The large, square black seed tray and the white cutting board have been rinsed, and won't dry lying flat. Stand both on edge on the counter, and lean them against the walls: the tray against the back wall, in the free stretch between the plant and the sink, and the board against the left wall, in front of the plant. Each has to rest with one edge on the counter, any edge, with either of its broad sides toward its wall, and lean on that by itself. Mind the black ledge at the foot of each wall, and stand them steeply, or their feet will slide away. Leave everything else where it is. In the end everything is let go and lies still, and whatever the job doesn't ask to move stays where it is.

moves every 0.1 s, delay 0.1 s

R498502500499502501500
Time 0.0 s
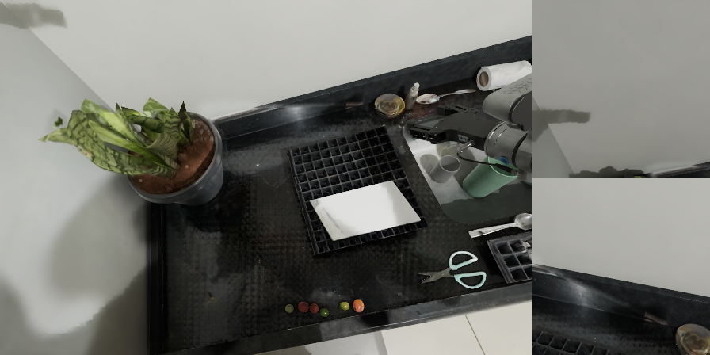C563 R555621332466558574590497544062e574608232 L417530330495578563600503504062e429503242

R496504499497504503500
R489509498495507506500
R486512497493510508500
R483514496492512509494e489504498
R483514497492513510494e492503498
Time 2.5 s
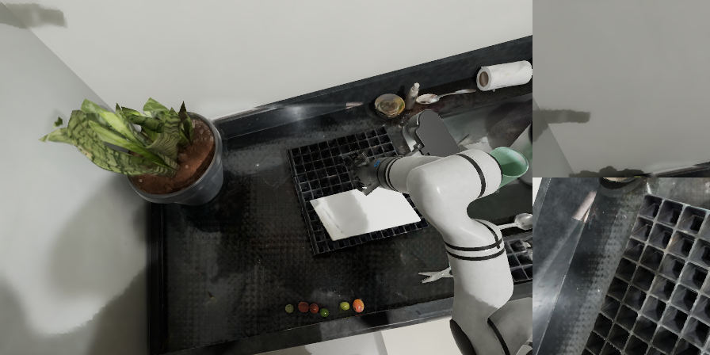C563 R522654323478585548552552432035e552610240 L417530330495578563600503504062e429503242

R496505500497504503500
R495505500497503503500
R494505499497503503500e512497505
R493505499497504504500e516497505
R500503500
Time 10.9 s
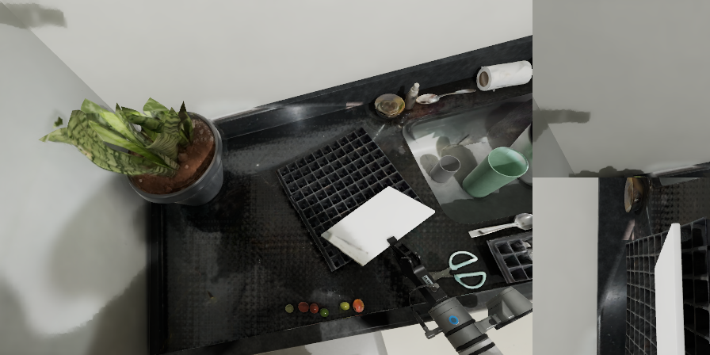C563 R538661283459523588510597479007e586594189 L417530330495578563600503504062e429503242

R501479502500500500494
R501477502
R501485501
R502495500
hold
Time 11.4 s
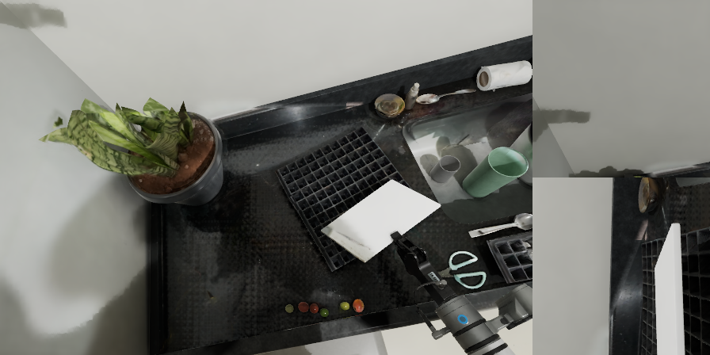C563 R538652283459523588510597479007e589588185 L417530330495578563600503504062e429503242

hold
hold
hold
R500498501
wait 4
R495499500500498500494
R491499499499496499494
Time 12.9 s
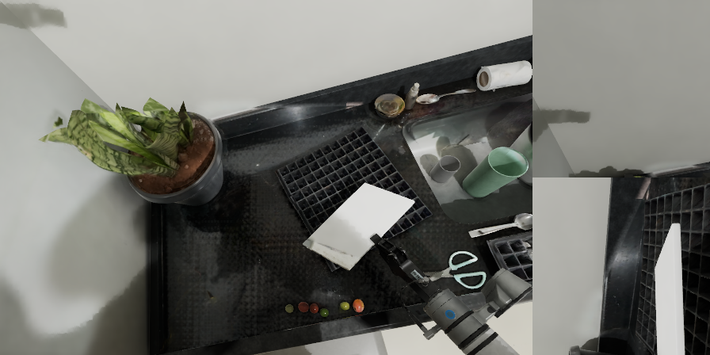C563 R526650281445529578518596477007e594586189 L417530330495578563600503504062e429503242

R472496496498488497495
R467497494497486496495
R472495497498488497495
R472496496497488497495
R466497495496486496495
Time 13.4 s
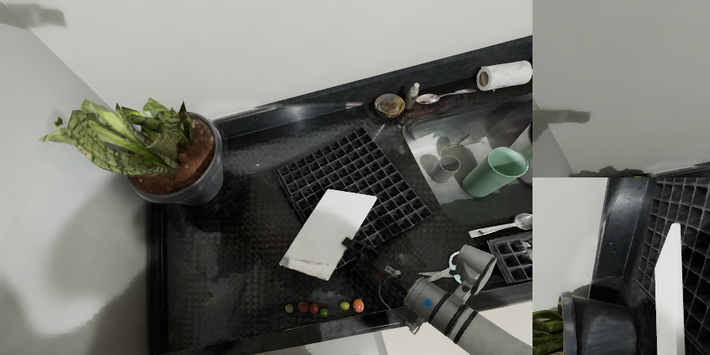C563 R512648279432536564529593478007e599585198 L417530330495578563600503504062e429503242

R471495497497488498495
R472495497497488498495
R468497495497486496495
R471494496498488497495
R471496496498489496495
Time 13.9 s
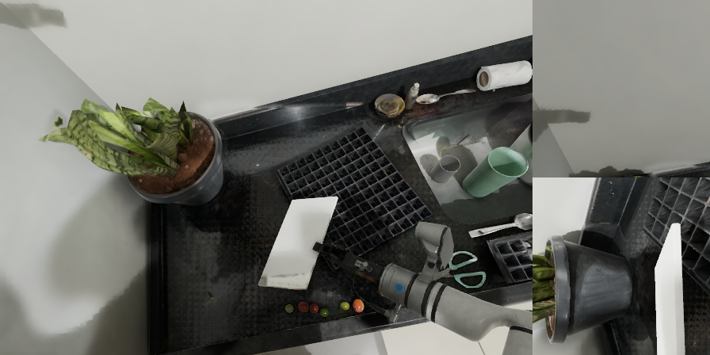C563 R498647277423543547538590479007e602587212 L417530330495578563600503504062e429503242

R467498494497488495495
R469495496499489497495
R469496496500491495494
R466500494499491493495
R463497494500492494495
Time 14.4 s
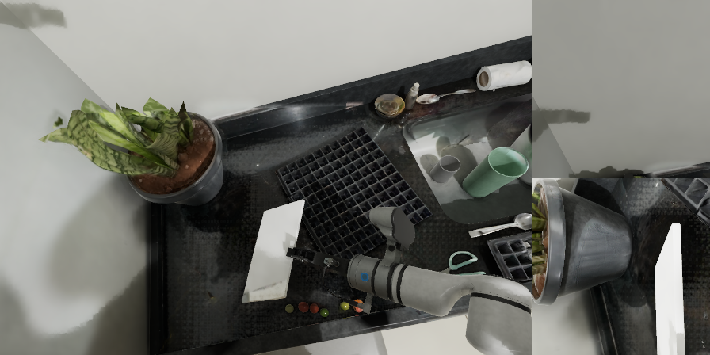C563 R482646273420553529550585484007e597593229 L417530330495578563600503504062e429503242

R463498495500493493495e461529518
R462499494500493492495e453529518
R458498491500493492495
R474498494501496495495
R475498495501496495495
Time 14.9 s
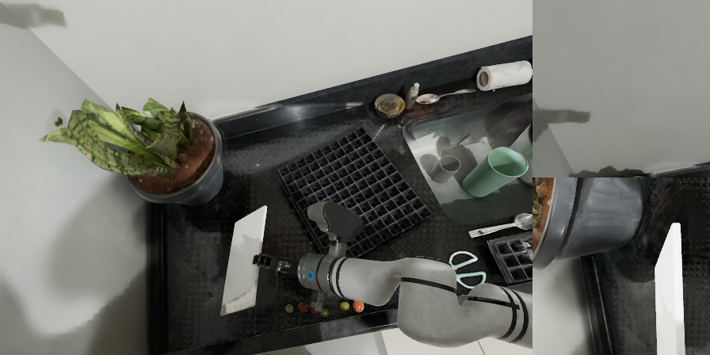C563 R465646270425563521563577492007e577604240 L417530330495578563600503504062e429503242

R470503495500495492495
R460499492501493492495
R475499494501495495495
R475499494501495494495e469488529
R471503495501495491495e457482536
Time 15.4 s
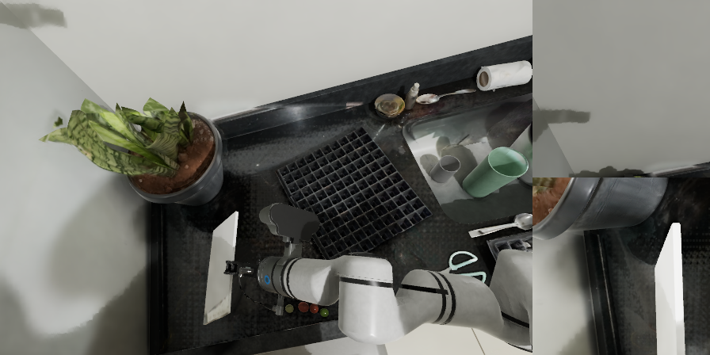C563 R452647267432571516572569497007e558606249 L417530330495578563600503504062e429503242

R462500493502492491495
R476500494501495494495
R477501494501496494495
R471503494501495491495e457472519
R463501491501493491495e449464519
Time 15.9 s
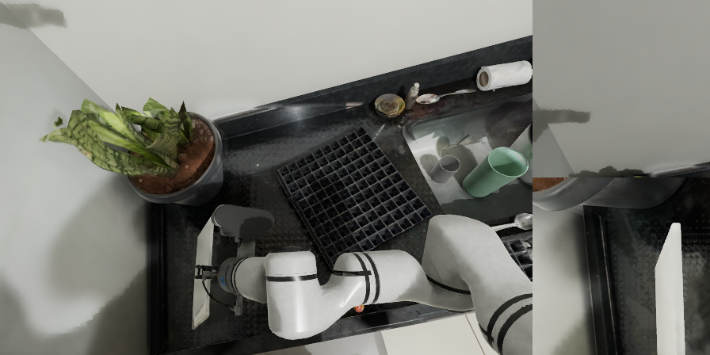C563 R440648265440579513580560503007e540599259 L417530330495578563600503504062e429503242

R477499495502495495495
R478502495501496495495
R474506495500496492495e460464505
R469503494502495493495e457458502
R480501498502496495495
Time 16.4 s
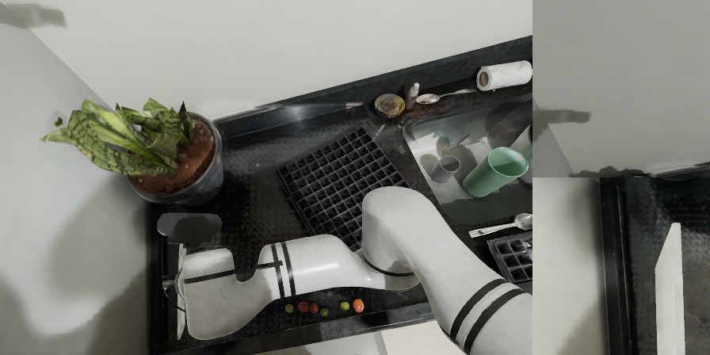C563 R426650261449586508586550510007e520584263 L417530330495578563600503504062e429503242

R485504500502497497495
R487507498501499497495
R487506497501499497495
R489504499
R492503500501499499495
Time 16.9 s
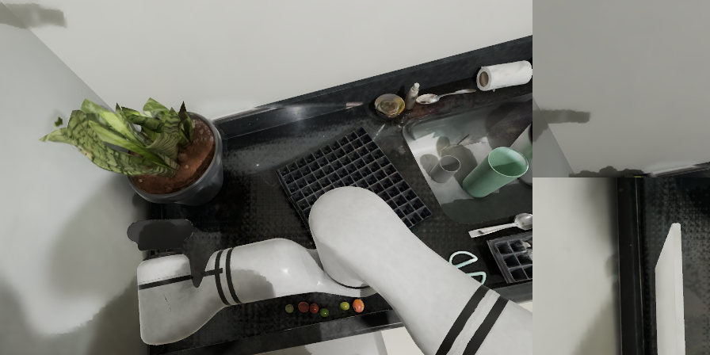C563 R417652259454589507588544515007e507572260 L417530330495578563600503504062e429503242

R496502501
R497503501
R497506501e492490496
R496506501
R497502503
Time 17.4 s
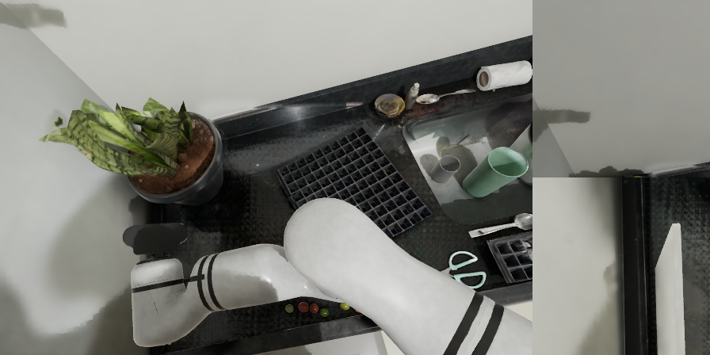C563 R414655258455589507589544516007e503567258 L417530330495578563600503504062e429503242

R499502502
R500503501
R500502502
R500501502
R500500502
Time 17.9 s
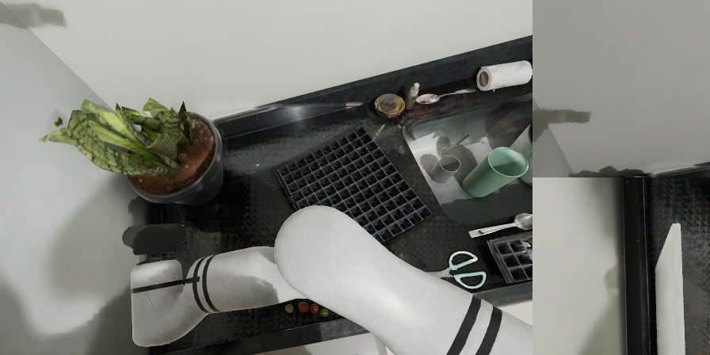C563 R414656258455589507589544516007e502566257 L417530330495578563600503504062e429503242

R500500502
R501500502
R501500502
hold
hold
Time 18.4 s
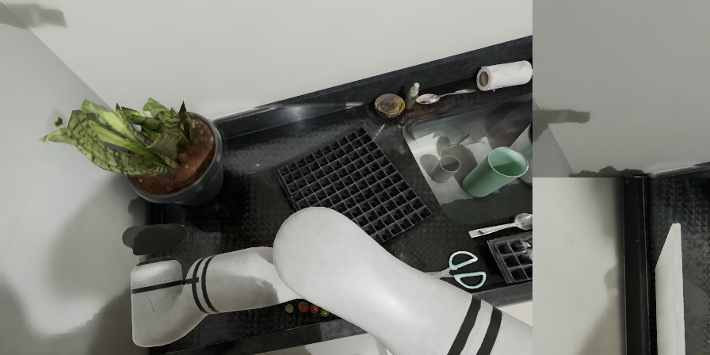C563 R414656258455589507589544516007e502566257 L417530330495578563600503504062e429503242

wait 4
R503501501
R505501501
R502501500500500500514
R499501500500500500507
R495499499499500503505
R492497496499499505500e503493505
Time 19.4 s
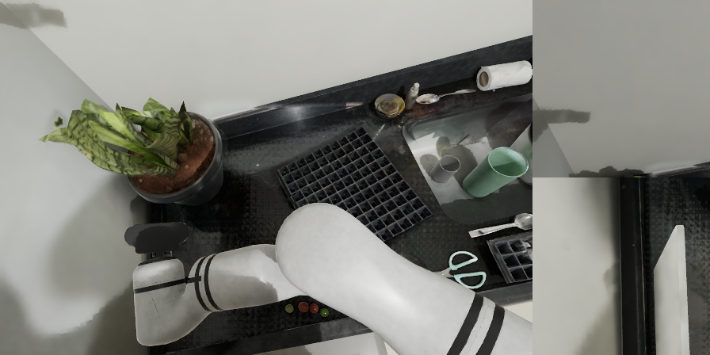C563 R414656259454589508588544516014e502566258 L417530330495578563600503504062e429503242

R489495497498499509500e507493510
R485491498498500513500
R484493498498500514507
R484495496498499514507
R491498497498500509505
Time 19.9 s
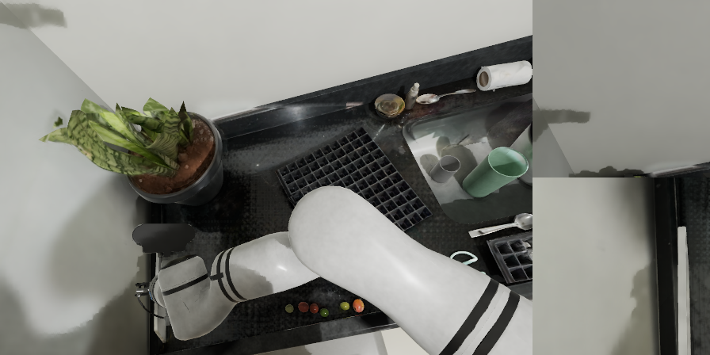C563 R407653258438578505578561514018e506566262 L417530330495578563600503504062e429503242

R493501497498499508505
R490501497498499509505e506510501
R491503496498500508500e505512499
R495501497499500505500
R496503497499500504500
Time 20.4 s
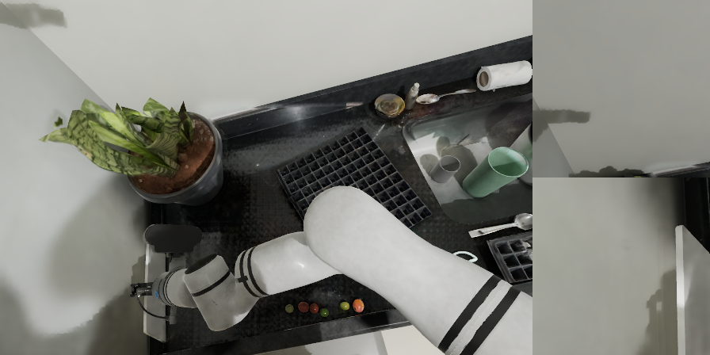C563 R402652257427568503568572513024e510571263 L417530330495578563600503504062e429503242

R494502497498500506500
R493503496498500507500
R496503498498500505500
R497503497498500504500
R496502498499500505500
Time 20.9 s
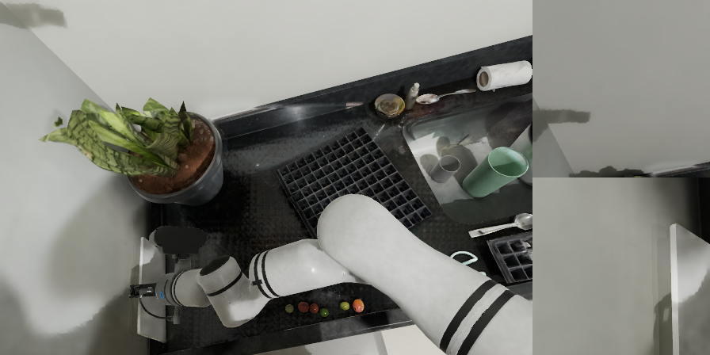C563 R399653256421561501561579511024e512577262 L417530330495578563600503504062e429503242

R497501498501499503500
R498500497502498501500
R499501498
R500501498
hold
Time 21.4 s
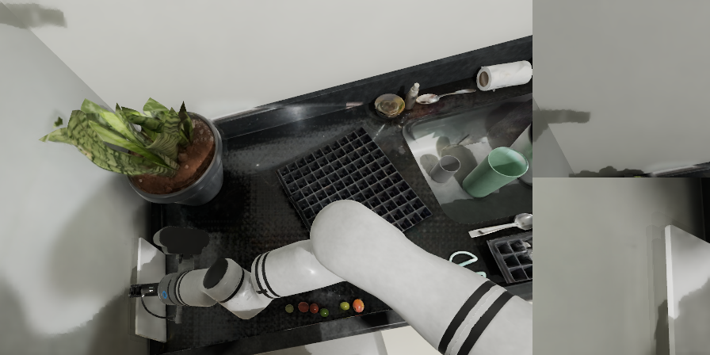C563 R399653256419558501558581510024e511576262 L417530330495578563600503504062e429503242

R500501498
hold
hold
hold
hold
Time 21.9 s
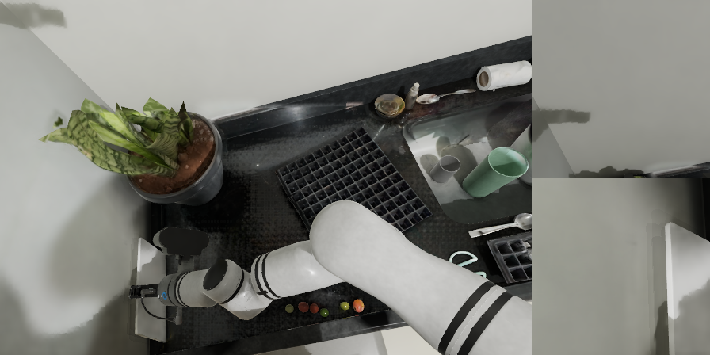C563 R399653256419558501558581510024e511576262 L417530330495578563600503504062e429503242

R501502500500499498500
R503503501500499496500
R504500503500498494500
R507500504500497492500
R509499505501497490500
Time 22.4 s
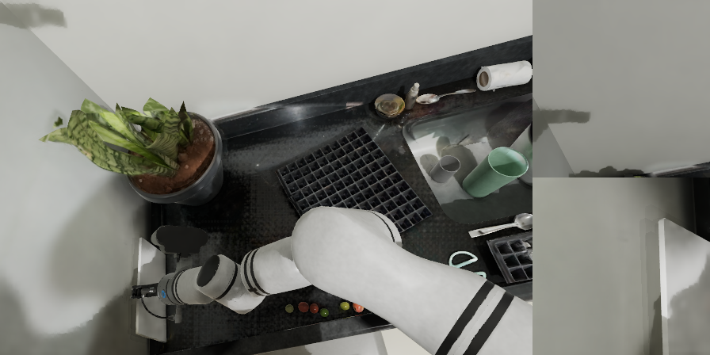C563 R400654255423564498563577510026e507569262 L417530330495578563600503504062e429503242

R511499505503499492500
R506498501499500494500
R501499502497499496500
R506500503496499492494e515519509
R513501505496499488494e515518510
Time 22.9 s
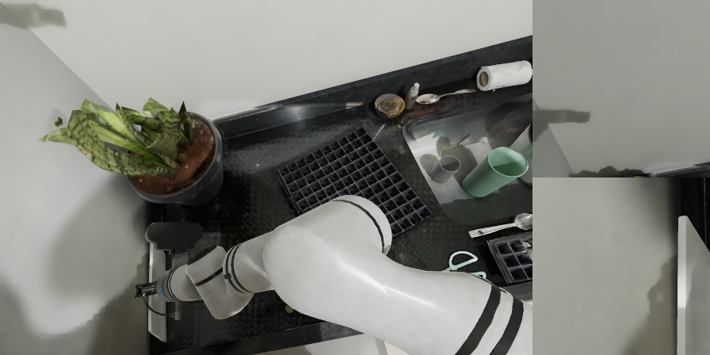C563 R403654257430571498570570517025e503561260 L417530330495578563600503504062e429503242

R521508502494500483491e503511500
R519511500496501482494
R512508499500500487494
R509505498500500492500
R507504499500500496500
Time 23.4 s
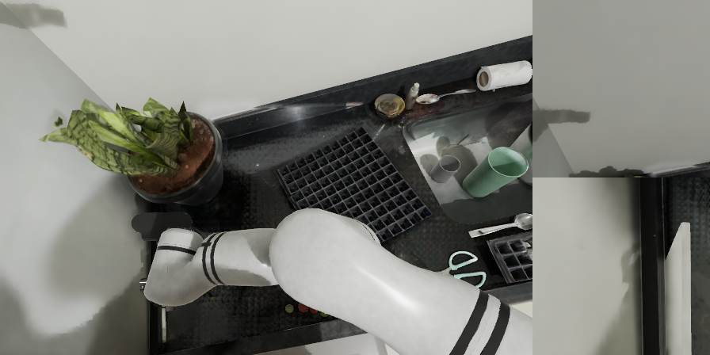C563 R411657259449586496584551516015e502564258 L417530330495578563600503504062e429503242

R502501499500500499486
R501500499500500499487
R500500500500500500495
R500500500500500500495
R500500499500500500495
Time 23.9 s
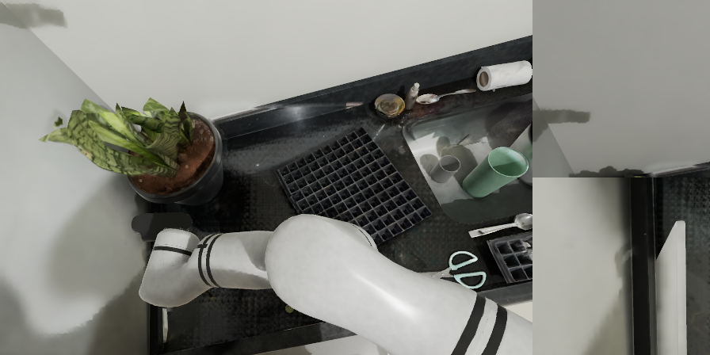C563 R412658259451587496586549515007e501564257 L417530330495578563600503504062e429503242

R503498500500500499494
R505497500500500498494
R506496501501500496494
R505496502501500496494
R502498502501500497494
R500500501
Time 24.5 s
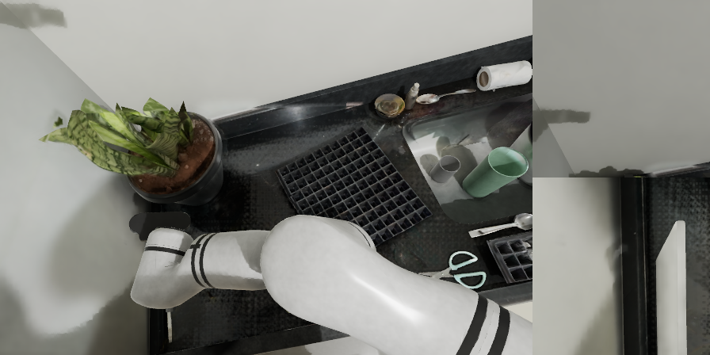C563 R414657259455590497588544516007e501562257 L417530330495578563600503504062e429503242

R500501499500500499514
R500500499500500499508
hold
hold
hold
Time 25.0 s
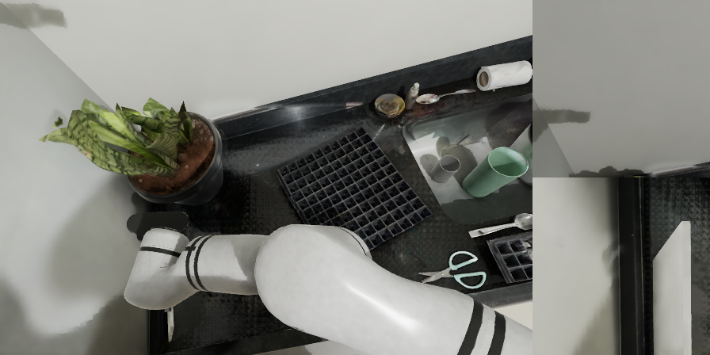C563 R415657259457590498589543516015e500562256 L417530330495578563600503504062e429503242

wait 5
R498498500500500501500
R497496500500500502500
R494494500499500503500
R494494501499500504500
R491494500499500506500
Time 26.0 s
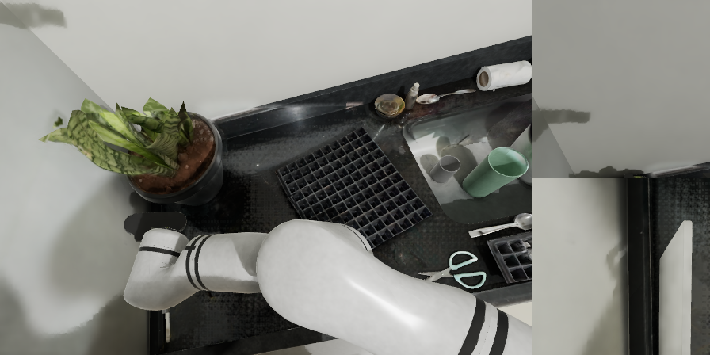C563 R413655258455589497588545516015e500561256 L417530330495578563600503504062e429503242

R490495500499500506500
R489495501499501508500
R487495500499500509500
R486497499498500511507
R486498499498501512507
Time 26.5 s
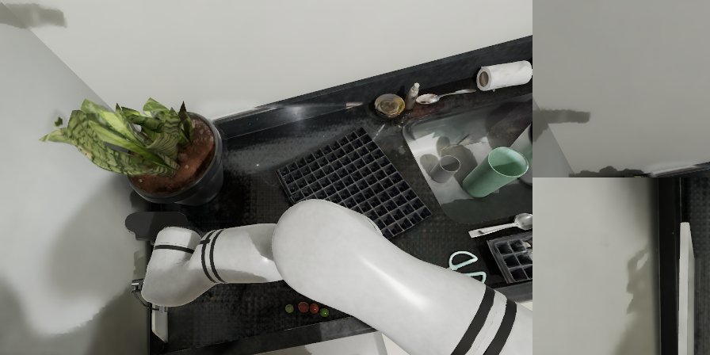C563 R406652258442581494580558515015e503563260 L417530330495578563600503504062e429503242

R493500498499500508505
R494501499499500507506
R492501500498500508505
R494503499498500508500
R496502499498501506500e505508501
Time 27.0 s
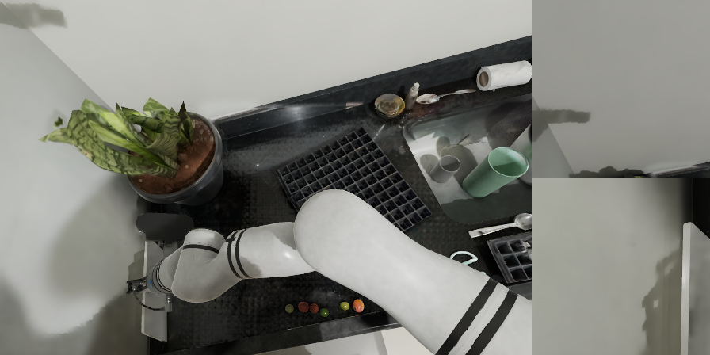C563 R401651257430571492569571514025e508569262 L417530330495578563600503504062e429503242

R496503499499501507500
R494503498498501509500
R497504498498500507500
R499504499497501504500
R499503500498501504500
